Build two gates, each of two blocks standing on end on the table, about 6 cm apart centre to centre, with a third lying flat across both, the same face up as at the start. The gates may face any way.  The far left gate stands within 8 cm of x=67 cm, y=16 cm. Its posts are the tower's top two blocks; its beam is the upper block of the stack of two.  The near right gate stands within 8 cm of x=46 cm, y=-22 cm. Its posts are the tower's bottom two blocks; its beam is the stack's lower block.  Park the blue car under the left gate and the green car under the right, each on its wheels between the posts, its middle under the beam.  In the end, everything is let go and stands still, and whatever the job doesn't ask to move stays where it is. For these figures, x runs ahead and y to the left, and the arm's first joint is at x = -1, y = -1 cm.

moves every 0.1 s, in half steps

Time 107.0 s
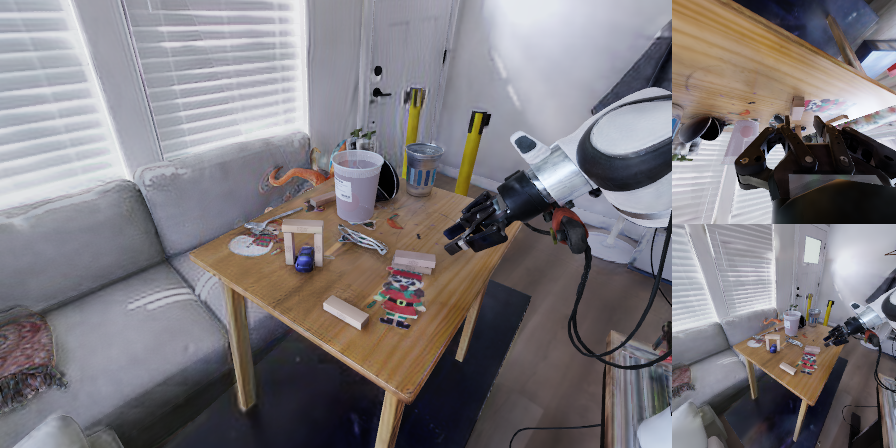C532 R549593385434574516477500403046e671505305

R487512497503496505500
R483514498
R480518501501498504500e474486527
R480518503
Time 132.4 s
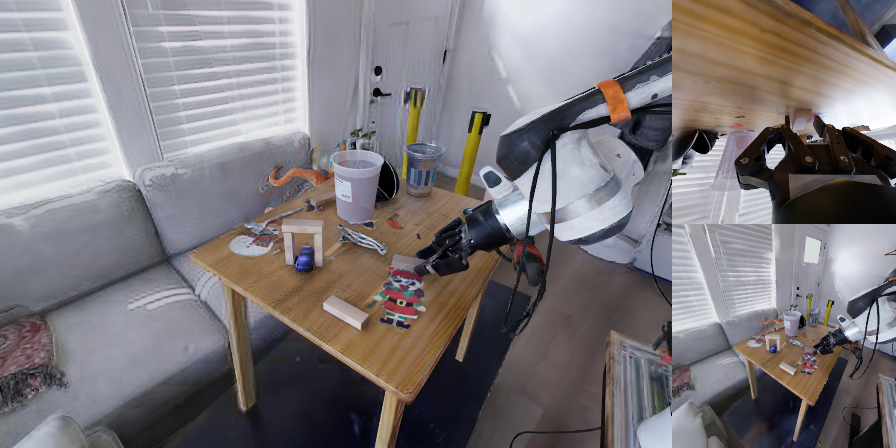C532 R538607387433571520471500404046e653499325

hold
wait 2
R498500499500500500460
R498500499500500500460
R498500499500500500460
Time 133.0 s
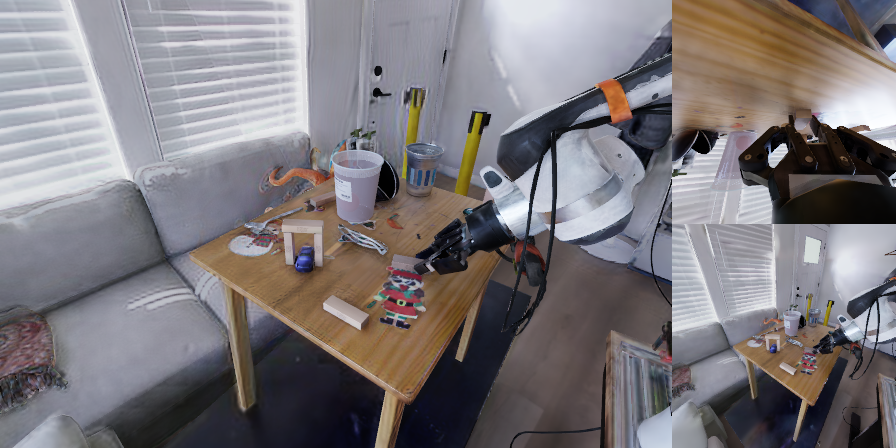C532 R538607387433571520471500404029e653499325

R498500500500500500466
R498500500500500500475
R498500500500500500476
R498500500500500500476
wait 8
R500478500498498492490
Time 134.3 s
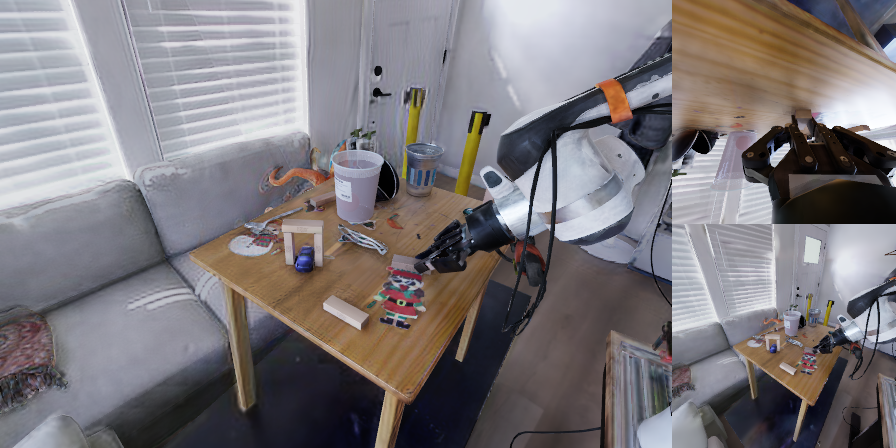C532 R538607387433571520471500404024e653499325

R500458500497494486490
R504440501493488471490e546510429
R514430497488482460490e541514409
R533426502485480448490e528514406
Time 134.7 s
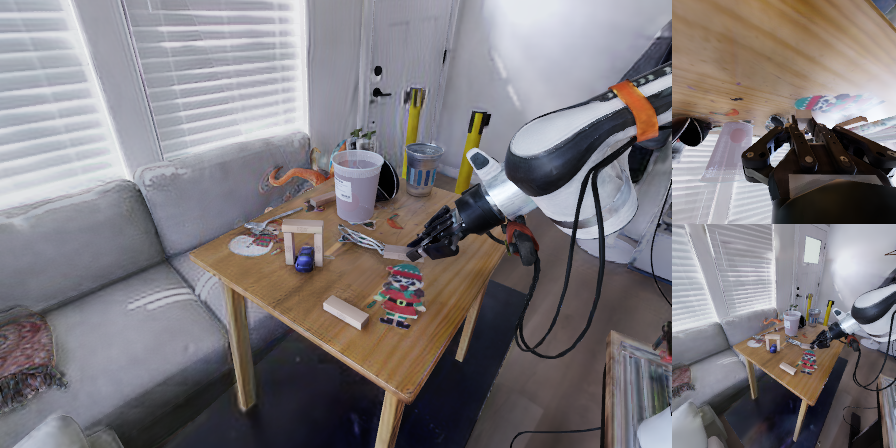C532 R533600387435575515478501402024e655499322

R552430512486478435490e511512419
R567436531488480427490e487506448
R572440548492482426490
R565448560495486431490
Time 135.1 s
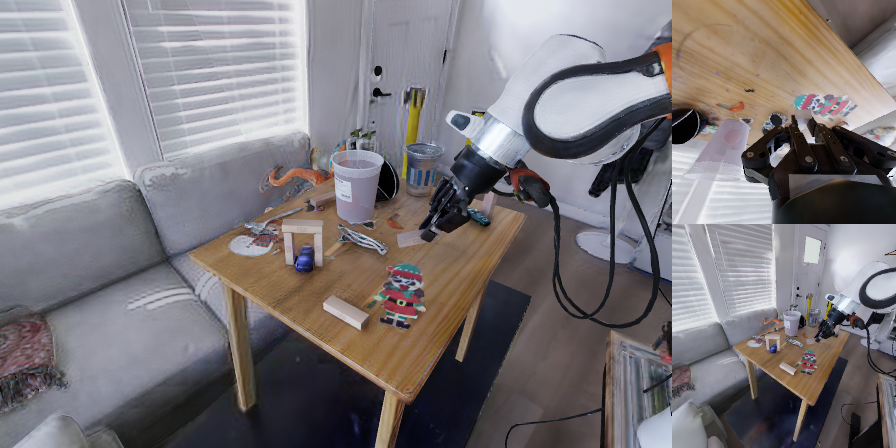C532 R540590389460591504493501400024e655500315

R550460562495484439490
R542476562496484441490
R537484565498482441490
R536490569500482442490
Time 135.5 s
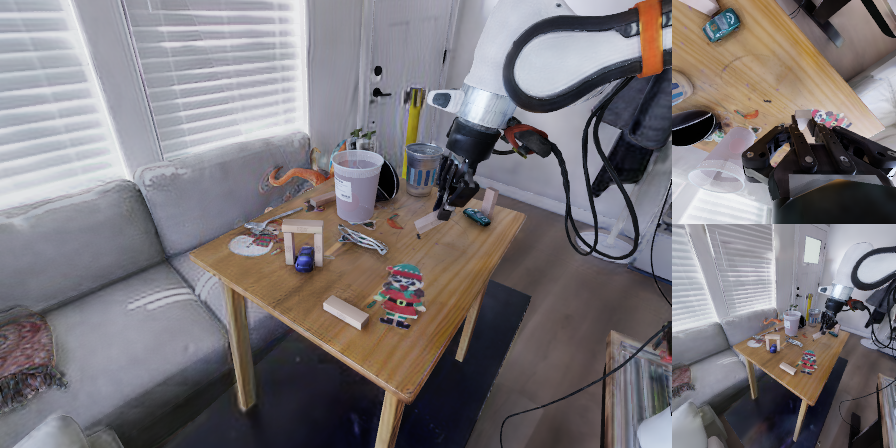C532 R548584397486599501505502400024e649499320

R536490571500482442490
R537492573502484444490
R539492575504484443490
R540494577506484443490
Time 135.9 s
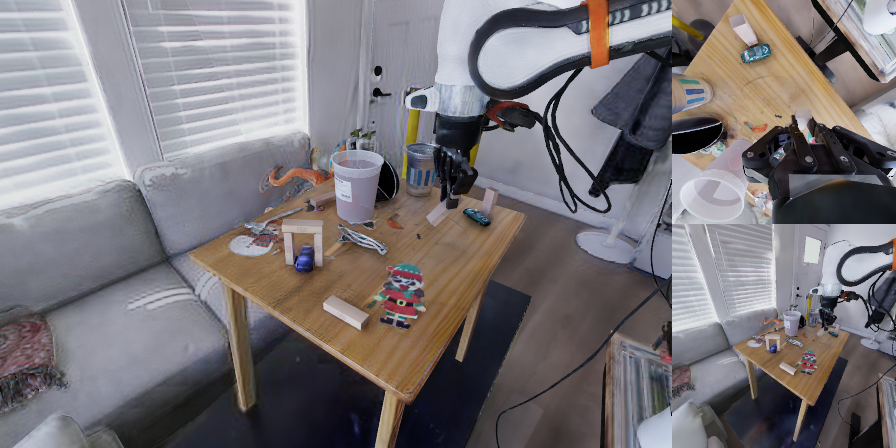C532 R554583405512599503517501401024e641499331

R540496577509482444490
R540498577511482446490
R541500574513480445490
R543504572514480447490
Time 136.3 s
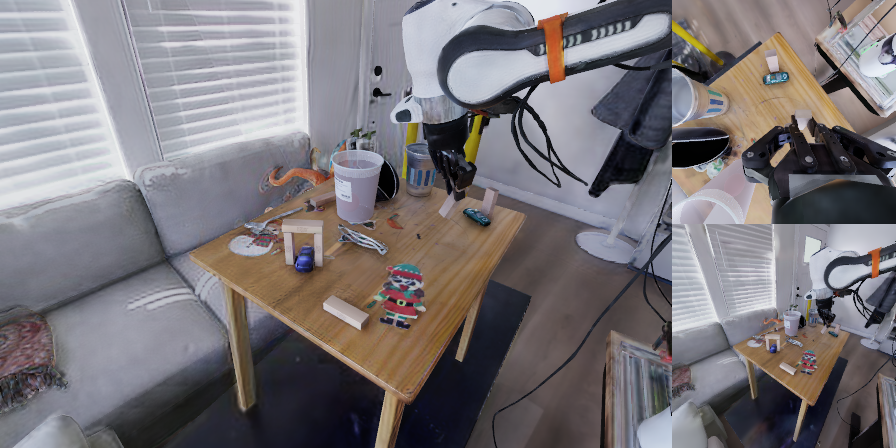C532 R561583415536593511528501404024e634501341

R540506568514480449490
R536508561515482453490
R532510554516484457490
R527512543515486461490
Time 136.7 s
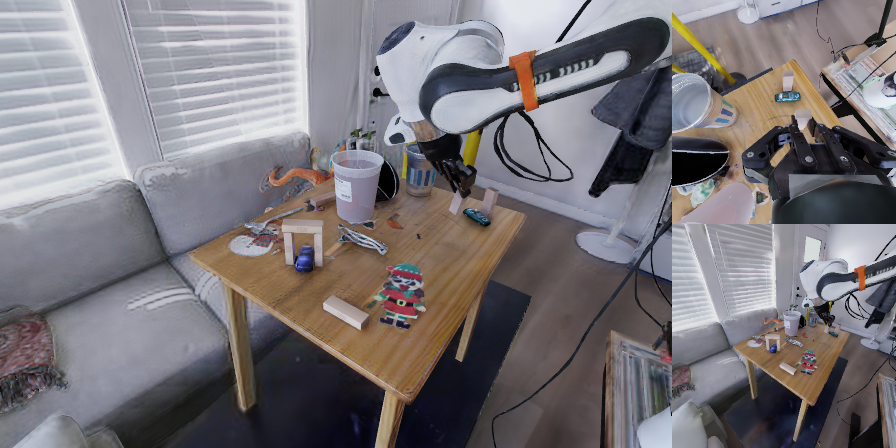C532 R567586422553582521538500407024e629504347

R523512535515488468490
R519512528514490472490
R520514522513492478490
R521516517510496483490
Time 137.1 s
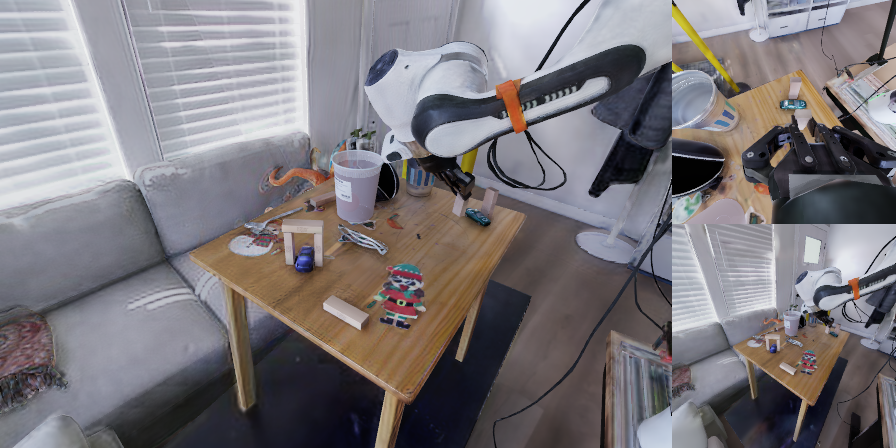C532 R569589426560575528543499410024e626505349

R522518513509498485490
R522518513510500489490
R520520516508500492490
R520522516509500494490
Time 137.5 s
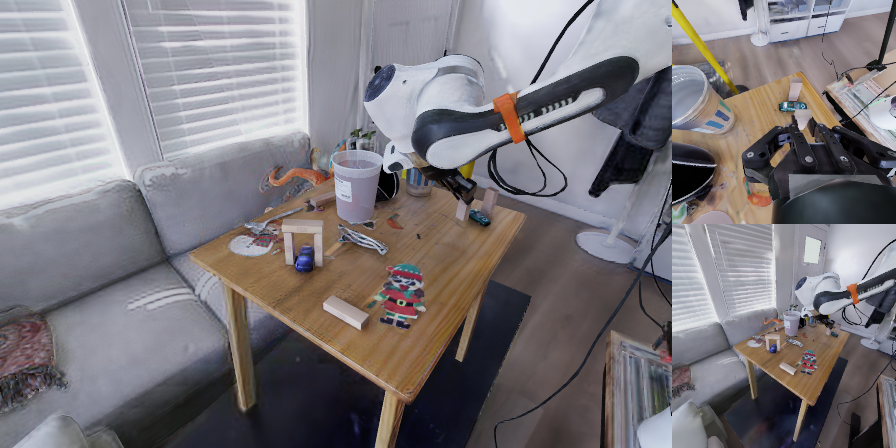C532 R571592426563572528544497410024e626506350

R521522517509502496490
R517518518510502498490
R515516519510502500490
R515516519510502500490
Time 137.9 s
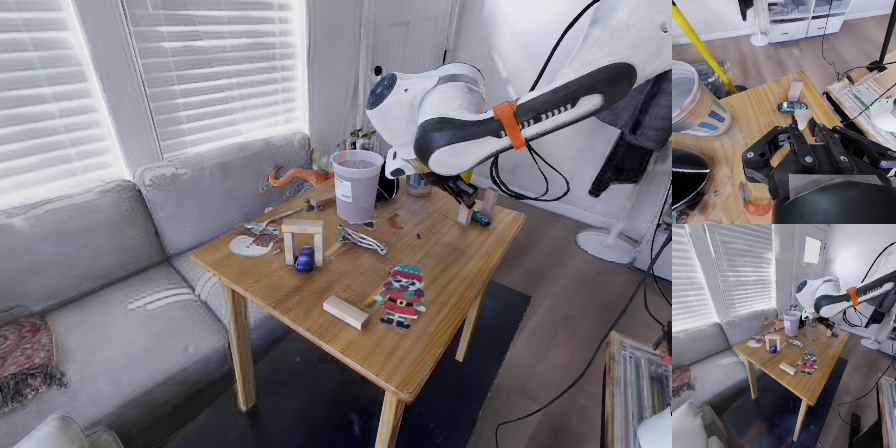C532 R572595427563572528544496410024e626506351

R515516519510502500490
R517518518510502498490
R517518518510502498490
R515514517510502500490
